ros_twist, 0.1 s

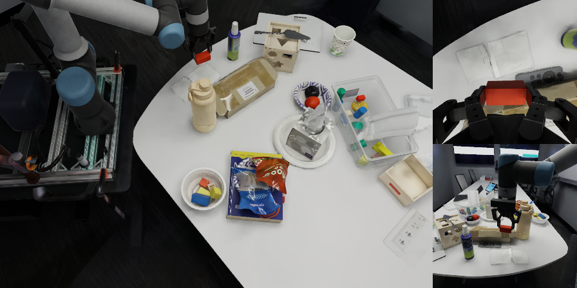R 418 188 182, 4 -6 -100, 92 39 1, 55. Camera 421 -687 1116, 3 46 -89, 100 -6 0

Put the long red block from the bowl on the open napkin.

twist: {linear: {x: 0.005, y: 0.041, z: -0.193}, angular: {x: 0.00, y: 0.01, z: 0.29}}
gripper: {position: 0.015}
